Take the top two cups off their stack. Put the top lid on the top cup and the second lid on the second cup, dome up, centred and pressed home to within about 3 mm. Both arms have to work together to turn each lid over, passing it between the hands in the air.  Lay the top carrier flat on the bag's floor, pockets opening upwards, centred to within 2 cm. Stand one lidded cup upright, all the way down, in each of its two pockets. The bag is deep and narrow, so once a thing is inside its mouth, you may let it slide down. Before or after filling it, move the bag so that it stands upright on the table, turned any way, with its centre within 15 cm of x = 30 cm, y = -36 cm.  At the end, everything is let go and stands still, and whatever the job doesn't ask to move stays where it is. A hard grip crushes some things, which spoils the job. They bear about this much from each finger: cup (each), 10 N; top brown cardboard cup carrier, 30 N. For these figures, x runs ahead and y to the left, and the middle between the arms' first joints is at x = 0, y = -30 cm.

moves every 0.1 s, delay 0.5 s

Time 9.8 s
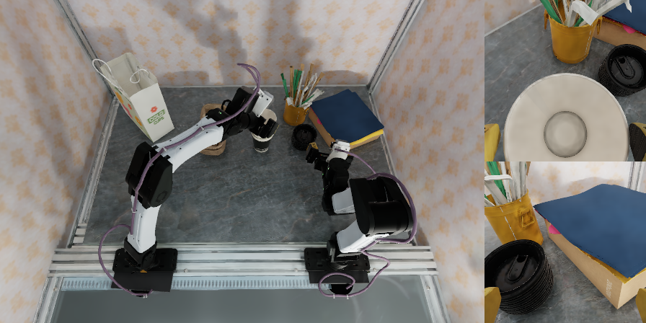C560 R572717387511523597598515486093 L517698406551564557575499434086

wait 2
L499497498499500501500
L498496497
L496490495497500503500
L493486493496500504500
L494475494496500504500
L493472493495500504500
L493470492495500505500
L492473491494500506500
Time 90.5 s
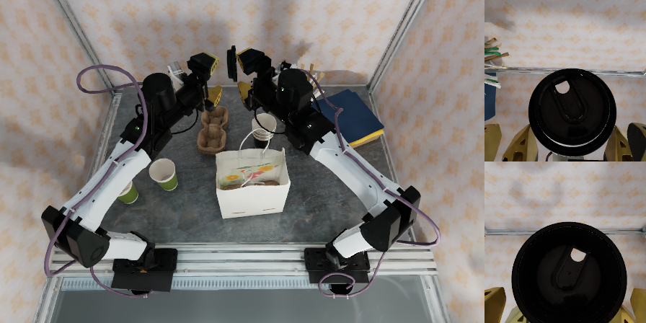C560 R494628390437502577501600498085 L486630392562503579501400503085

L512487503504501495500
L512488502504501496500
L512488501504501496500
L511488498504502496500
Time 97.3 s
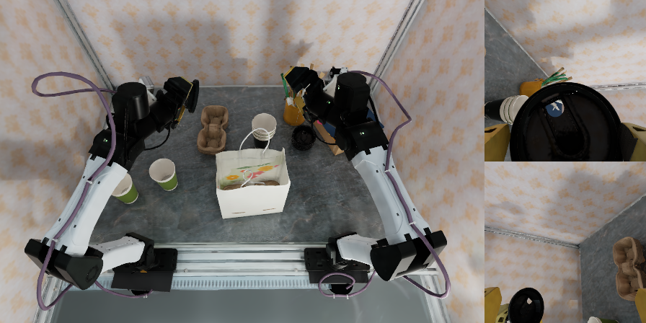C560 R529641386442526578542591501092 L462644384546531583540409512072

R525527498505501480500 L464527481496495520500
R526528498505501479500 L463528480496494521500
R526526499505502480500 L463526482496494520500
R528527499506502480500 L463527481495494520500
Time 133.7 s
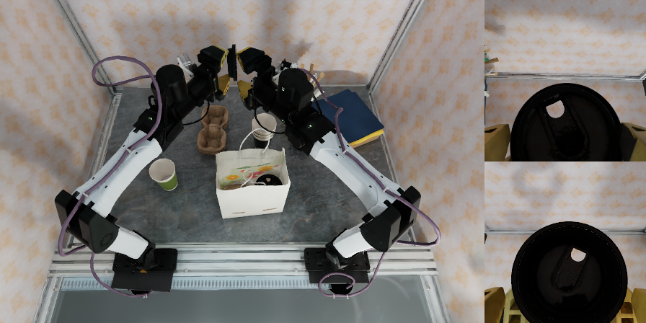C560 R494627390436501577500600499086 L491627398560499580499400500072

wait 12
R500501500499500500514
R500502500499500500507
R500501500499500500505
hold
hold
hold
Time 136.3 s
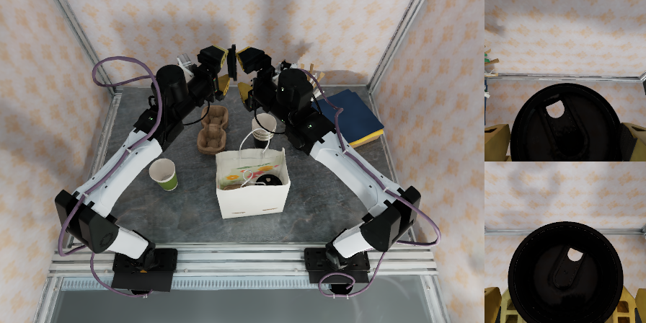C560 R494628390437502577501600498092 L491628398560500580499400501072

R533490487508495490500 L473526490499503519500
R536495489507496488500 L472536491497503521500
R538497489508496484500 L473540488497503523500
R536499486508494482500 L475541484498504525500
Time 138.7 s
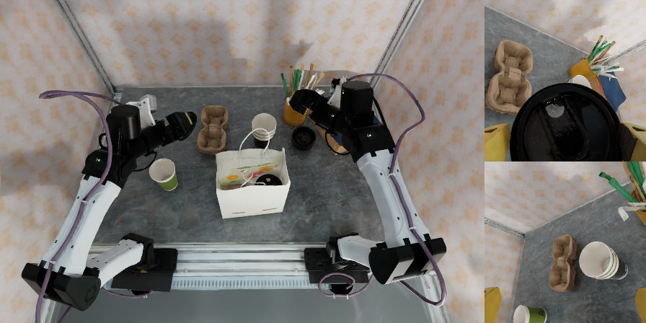C560 R540656382454547576575566505092 L456661373548544576577438488072

R524499503512501480500 L469542487498499521500
R524498504512501482500 L470542487498499520500
R526498505512502481500 L470543486498499520500
R525495507513502480500 L470542485498499520500
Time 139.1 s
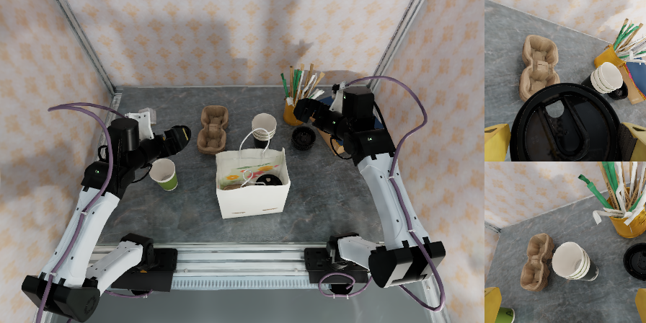C560 R546662382463552577585552507092 L449671369540551576587452486072

R523492508514501481500 L471539486498499519500
R522489509515501483500 L473534489498499518500
R520486510515501485500 L476530491498499516500
R518483510514501487500 L478528492498499514500
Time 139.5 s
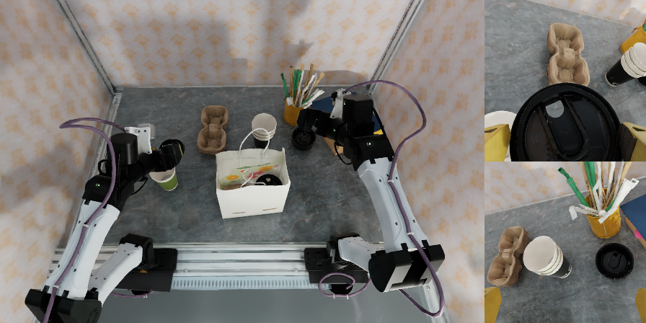C560 R552669381471557577593536508092 L443682364532556577593467485072

R515481510514502489500 L480524493498499512500
R514480510514502491500 L483519495498498511500
R512480509513502493500 L486515496498498509500
R511479510513502494500 L487514497498498508500
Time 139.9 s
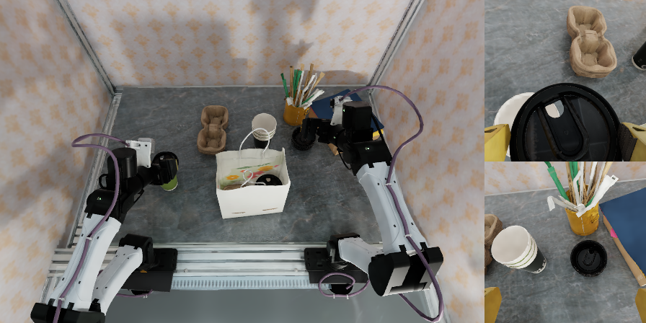C560 R557675380480560578598520510092 L436692360524559577597481484072

R511478510512502495500 L487514497498498507500
R510479509512502495500 L487514497498498507500
R510479509512502495500 L486514497498498507500
R509480508512502496500 L487512497498498507500
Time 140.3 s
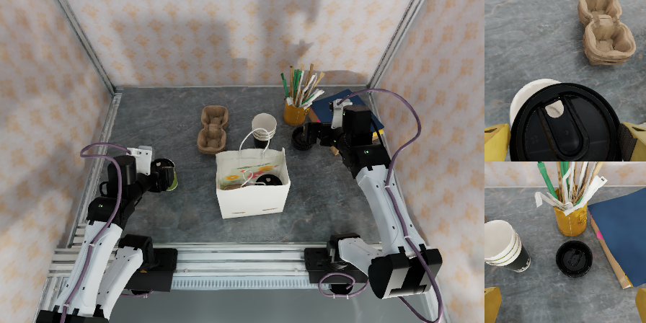C560 R560677380485560579599510511092 L433697358519561577598489484072

R508478509512502497500 L489509498498498506500
R507476509512502498500 L491508499498498504500
R507475509511502498500 L491507500498497504500
R507476509511502498500 L492507500498497503500
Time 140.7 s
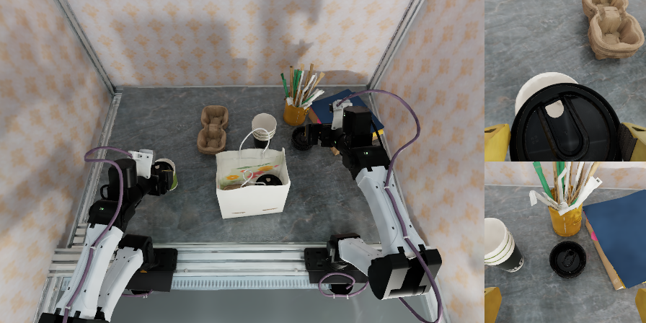C560 R561678380488559580599506511092 L431700356517562577598494483072

R507476508511502499500 L492506500498497503500
R505477508510501499500 L492507500498497503500
R502482506508501500500 L493506500498498503500
R501489505505500500500 L495505500498498502500
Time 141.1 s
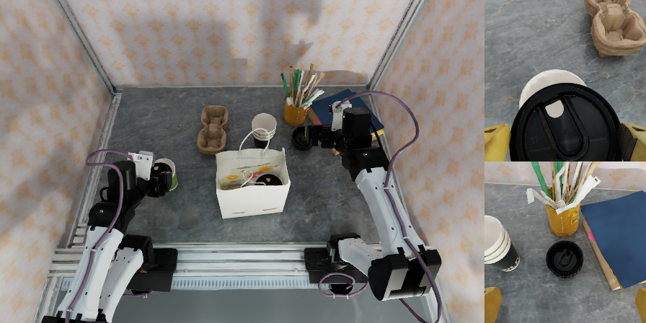C560 R562679380489559580599503511092 L430701356516561577598496482072

R500493503 L497503500
R500496501 L499503500
R499498500 L500503500
L500502499
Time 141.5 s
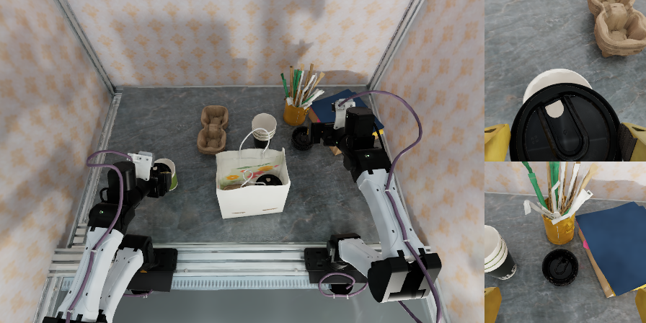C560 R563675381491554584599502510092 L429701356514561578599498484072

hold
hold
hold
L501501504
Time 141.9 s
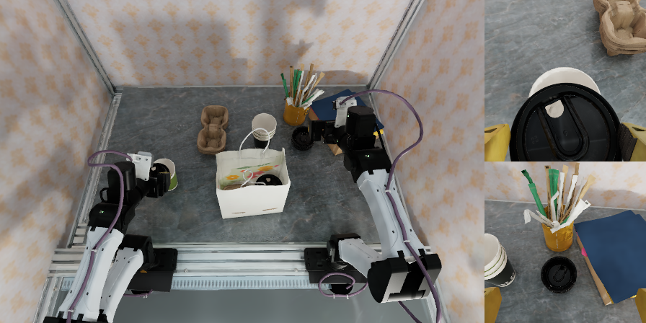C560 R564674383491551586600501510092 L428702356512562578599499485072

L501502509
L502502516501500499500
L502499522504500499500
L503495524506500499500
L503493521507500499500
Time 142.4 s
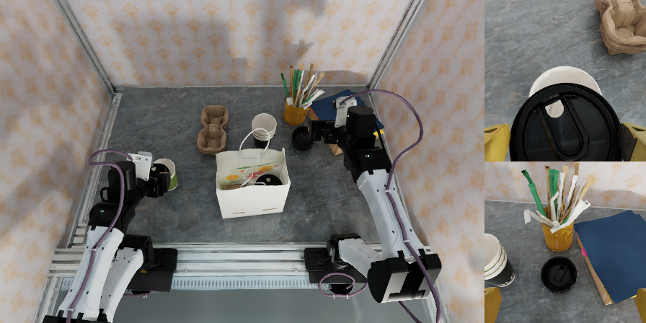C560 R564674383491551586600501510092 L428702356512562577599499485072

L503493519507500499500
L502494516507500499500
L502496515506500499500
L502497515505500499500
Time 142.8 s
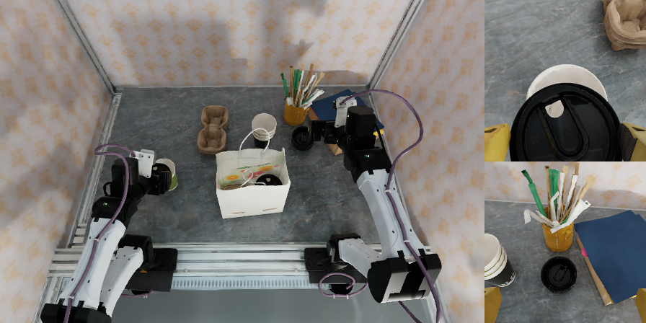C560 R564674383491551586600501510092 L428705359511566574599499486072

L502495513505500499500
L502496511505500499500
L501496509505500499500
L501496507505500499500
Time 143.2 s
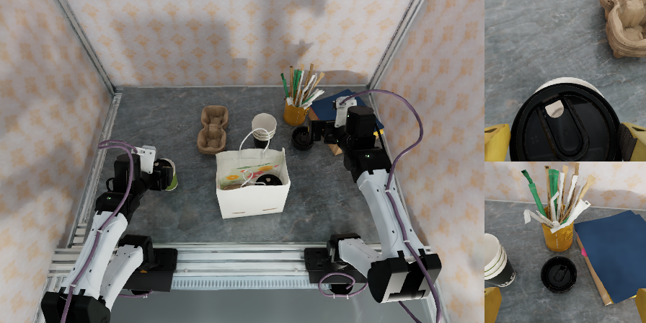C560 R564674383491551586600501510092 L428706363512565575599499486072

L501494507505500499500
L501493506505500499500
L501494506504500499500
L501494506504500499500
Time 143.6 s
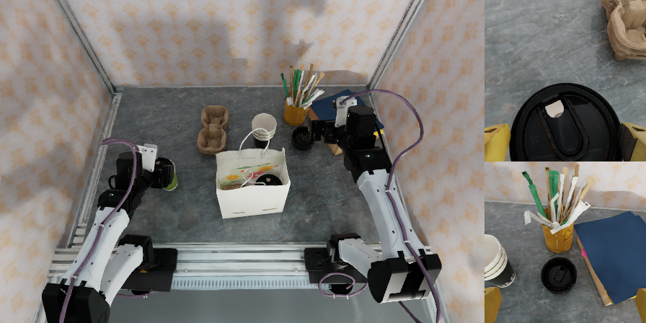C560 R564673383491551586600501510092 L429708365512565575599499486072

L501495505503500499500
L501496503
L501498501
hold
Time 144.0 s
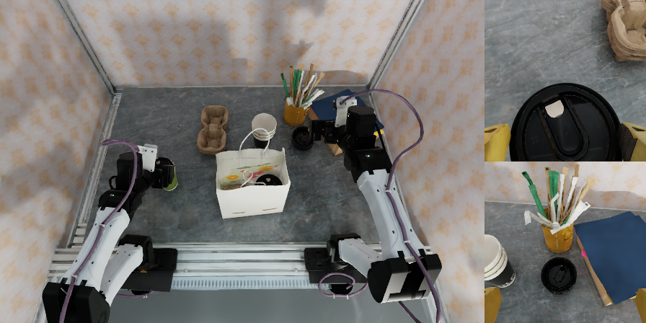C560 R564673383491551586600501510092 L429708365512564576599499486072

hold
hold
L501503499
L501506499
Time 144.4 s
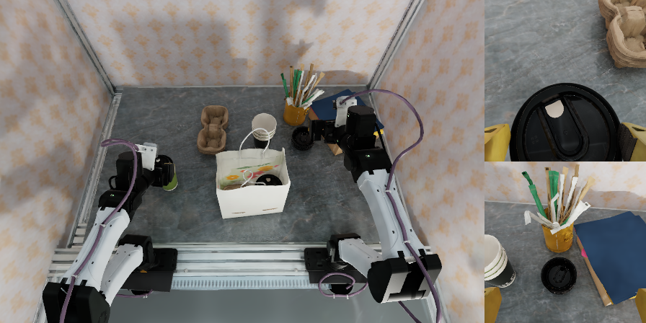C560 R564673383491551586600501510092 L429706367512561578599499486072

L501508499
L501507500
L501506501
L501505501
L501505501
L501505501
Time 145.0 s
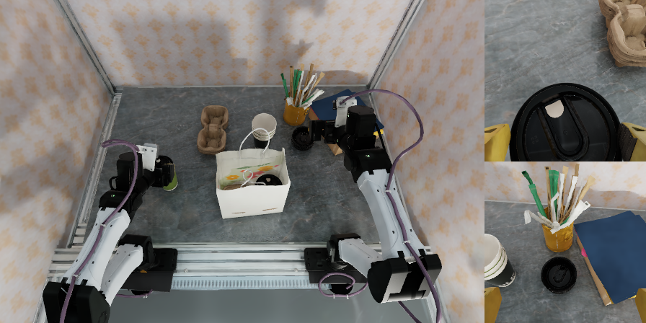C560 R564673382491551586600501510092 L429708366512562578599499486072

L501509498499500500500
L500512495497500500500
L500514494495500500500
L500516491493500501500
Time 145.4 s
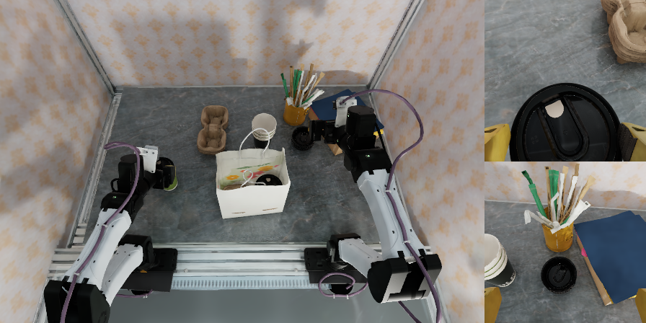C560 R564673382491551586600501510092 L429710366512561578599499486072

L500518489492500501500
L499521487491500501500
L499523486490500501500
L499523486490500501500
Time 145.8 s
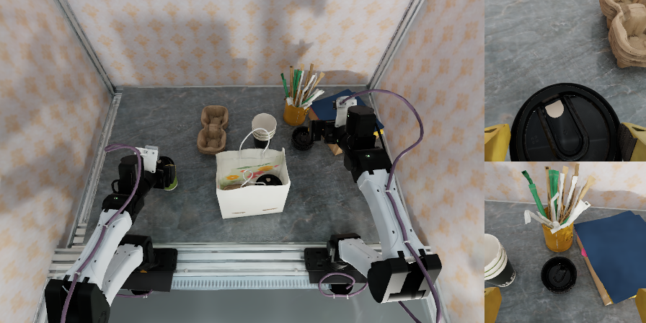C560 R564673382491551586600501510092 L429710367512559580599499486072

L499519487491500501500
L499519487491500501500
L499519488491500501500
L499519488491500501500
